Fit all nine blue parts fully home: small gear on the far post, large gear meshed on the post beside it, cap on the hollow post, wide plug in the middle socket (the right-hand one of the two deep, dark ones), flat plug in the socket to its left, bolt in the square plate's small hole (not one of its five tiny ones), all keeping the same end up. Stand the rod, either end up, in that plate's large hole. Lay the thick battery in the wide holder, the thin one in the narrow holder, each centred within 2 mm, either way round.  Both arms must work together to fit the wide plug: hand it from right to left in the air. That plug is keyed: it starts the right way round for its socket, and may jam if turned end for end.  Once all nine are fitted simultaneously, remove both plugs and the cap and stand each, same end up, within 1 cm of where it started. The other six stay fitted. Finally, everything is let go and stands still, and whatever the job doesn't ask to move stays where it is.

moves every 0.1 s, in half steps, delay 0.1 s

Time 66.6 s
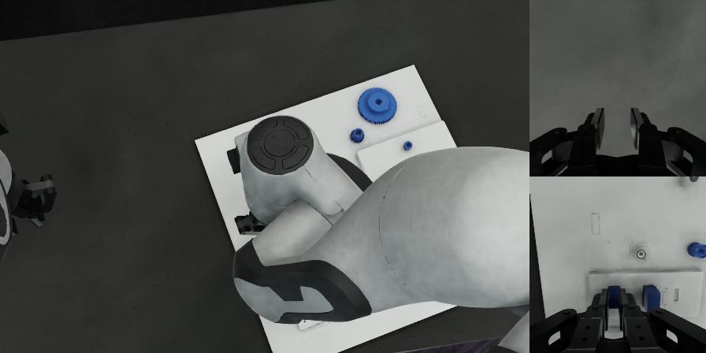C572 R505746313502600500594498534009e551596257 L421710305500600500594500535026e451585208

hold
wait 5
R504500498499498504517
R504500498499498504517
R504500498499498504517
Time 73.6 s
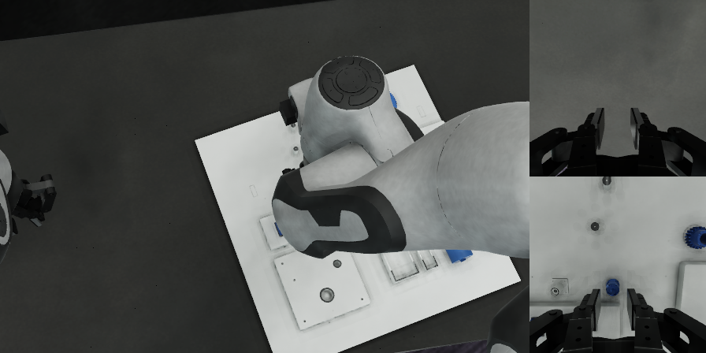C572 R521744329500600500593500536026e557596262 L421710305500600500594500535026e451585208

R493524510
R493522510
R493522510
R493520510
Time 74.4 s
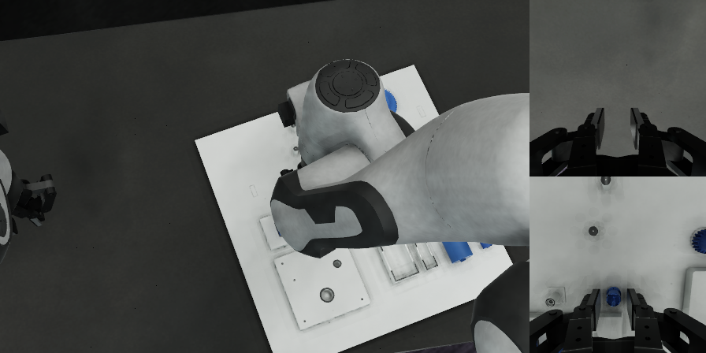C572 R521748330500600499594501535026e556599265 L421710305500600500594500535026e451585208

R500494500
R501494498
R502494497
R502494497
R502494497
R502494497
R502494497
R502494497
R502494497501500498474
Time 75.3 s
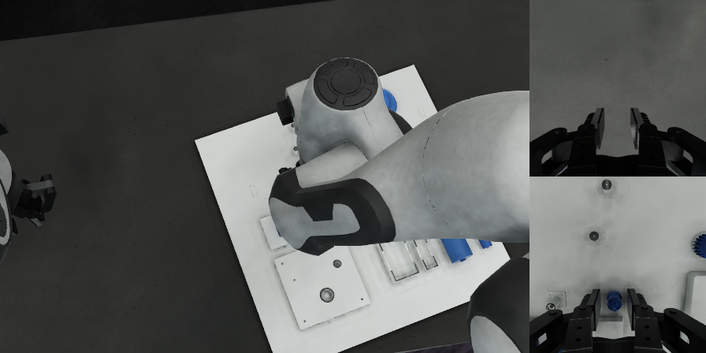C572 R520749331499600500594501535026e555599266 L421710305500600500594500535026e451585208

R502494497501500498474
R502496497500500500477
R502496494500500500487
R503498495500500500487
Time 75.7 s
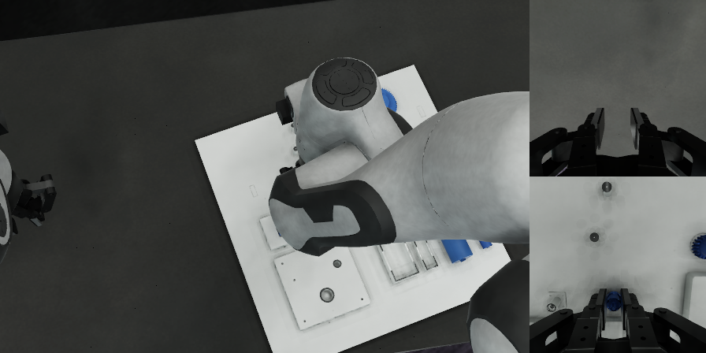C572 R520748331500600500594500535013e555599265 L421710305500600500594500535026e451585208

R504500493500500500487
R503500495
hold
hold
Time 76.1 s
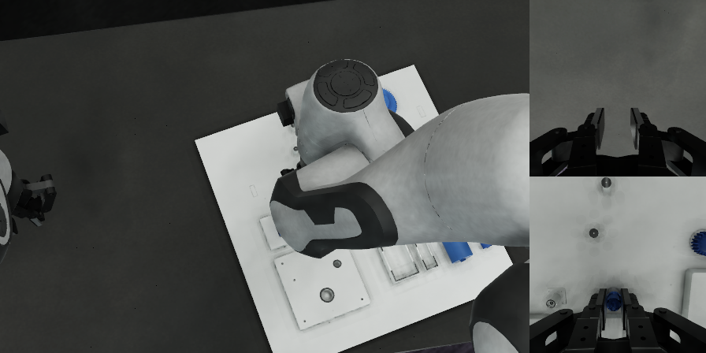C572 R521748331500600500594500535013e555598265 L421710305500600500594500535026e451585208

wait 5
R499484502
R497470501
R469444489
R441426473
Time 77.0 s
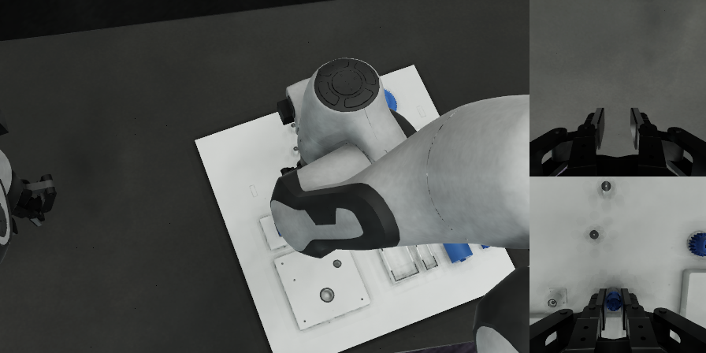C572 R520745331500600501594500535013e556597262 L421710305500600500594500535026e451585208

R438440466
R446460469
R466486475
R482504483
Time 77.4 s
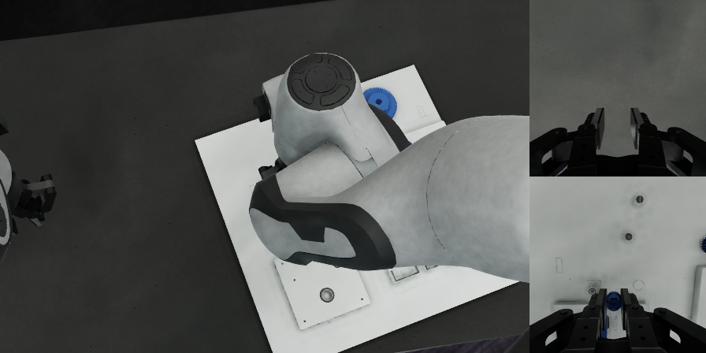C572 R512737328499600502594500535013e556594257 L421710305500600500594500535026e451585208

R487512487
R486512488
R485512490
R487510491
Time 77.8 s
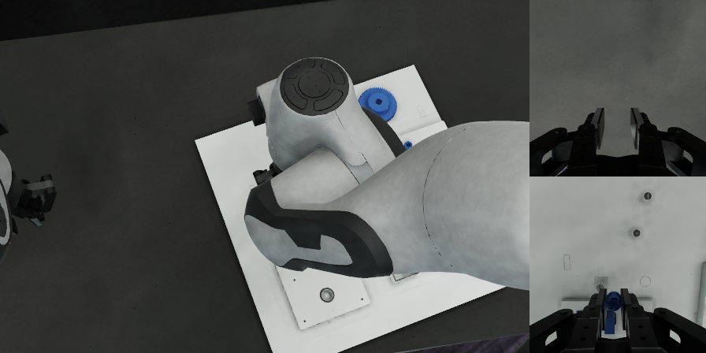C572 R511737327499600502594500535013e556594256 L421710305500600500594500535026e451585208

R490510493
R492510494
R493510496
R493510496
R492510497
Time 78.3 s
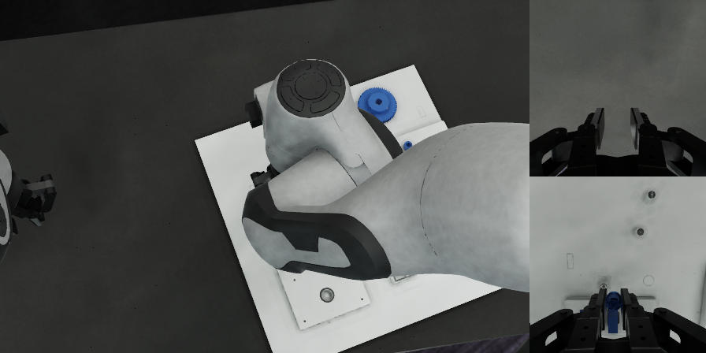C572 R510737326499600502594500535013e555594256 L421710305500600500594500535026e451585208

R494510501
R495508504
R498506506
R497504508
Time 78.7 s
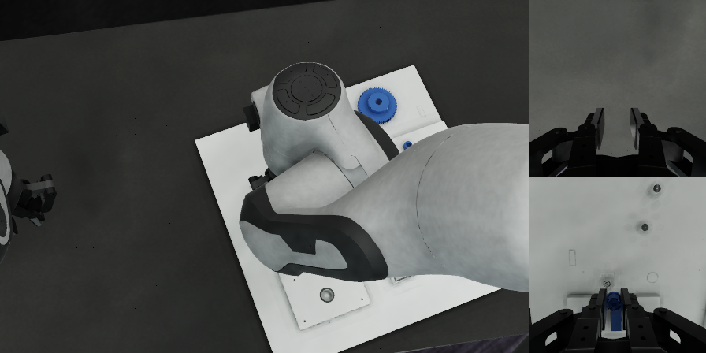C572 R509738325500600501594500535013e555594257 L421710305500600500594500535026e451585208

R497502508
R499500504
hold
hold
